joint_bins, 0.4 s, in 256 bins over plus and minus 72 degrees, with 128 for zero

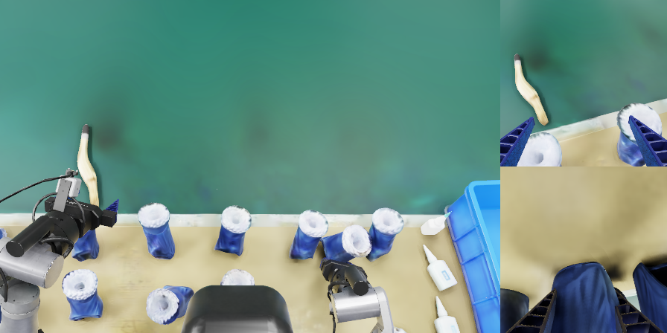R joints 12 -24 -3 -132 -18 74 114, 337 -313 32, 51 -2 -86, 22 97 10, 53. L joints -14 47 30 -130 59 89 84, 438 329 285, 77 -20 -60, -25 -97 0, 103. Camera 17 -31 1277, 45 -2 -89, -1 -100 2

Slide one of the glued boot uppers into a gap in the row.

122 129 129 132 131 130 130 129 128 128 128 128 128 128 128 255
